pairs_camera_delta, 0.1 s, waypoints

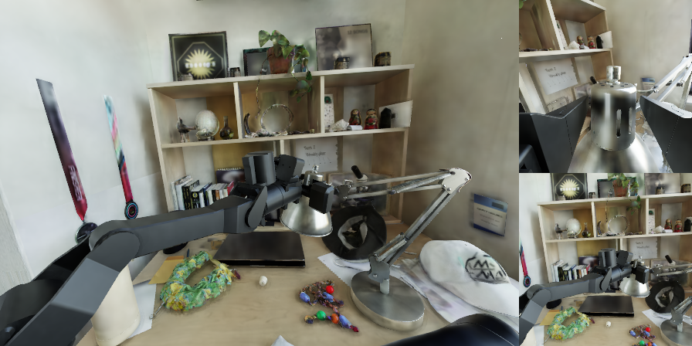R 142 20 490, 76 -22 61, 65 26 -72, 60. Camera 480, -7 -98 -19

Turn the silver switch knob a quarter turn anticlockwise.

position x=+0 y=+0 z=+0 rotation rx=-0.4 ry=+0.3 rz=+0.1 grip=-7
